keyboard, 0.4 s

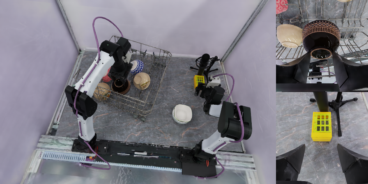R 441 869 547, 10 34 94, 99 0 -10, 80. L -93 708 492, 8 98 20, 93 0 -37, 52. Camera 940, 1 86 51, 100 -1 0

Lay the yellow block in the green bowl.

R> d9 f19 w34 k4 e1 j1 L> a5 f47 s11 k4 j2 x41
